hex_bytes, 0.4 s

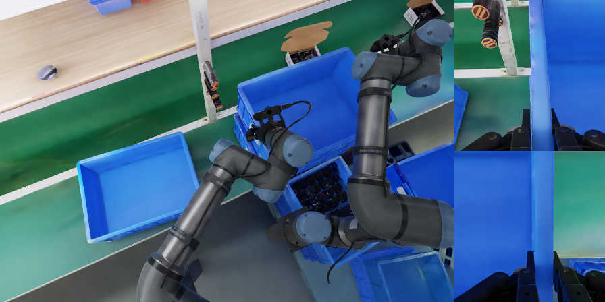R 536 860 555, -6 99 13, 92 1 39, 18. L 106 860 382, -24 78 58, 92 0 39, 18. Camera 1270, 0 95 32, 100 0 0

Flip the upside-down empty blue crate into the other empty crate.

7FA7FB8087FF8187FFFFD7F68057F78064577E7FF9
